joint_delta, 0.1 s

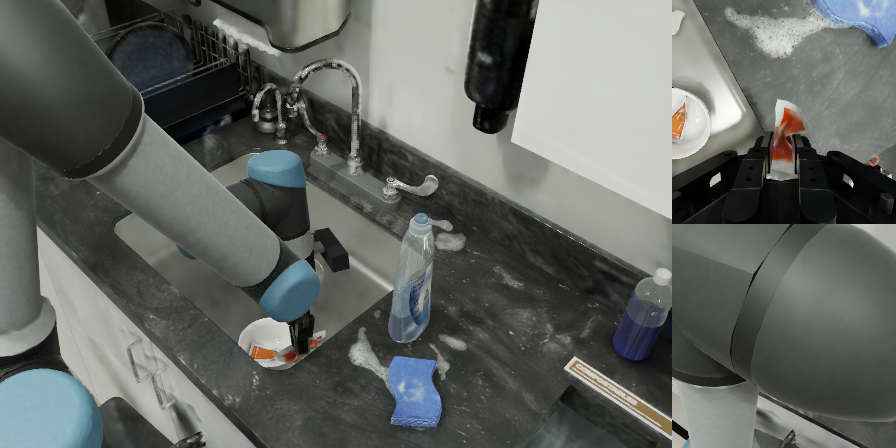R joints -187 -76 136 -145 -104 20, 381 27 68, -11 -23 -97, -42 -87 26, 17. Camera -64 -488 903, 54 52 -66, 70 -71 0

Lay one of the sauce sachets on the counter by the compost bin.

R488497505496506493483
